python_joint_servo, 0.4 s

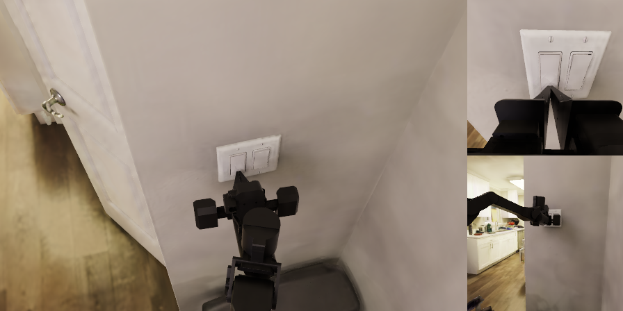R joints 6 121 105 7 -18 -2, 628 117 307, 90 40 -13, 41 -91 0, 0. Camera 173 15 1078, 54 13 -83, 25 -97 0
arm.servo_j([0.098, 2.104, 1.838, 0.128, -0.319, -0.041])
arm.gripper.move(0.000)

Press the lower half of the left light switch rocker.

arm.servo_j([0.106, 2.123, 1.866, 0.123, -0.306, -0.038])
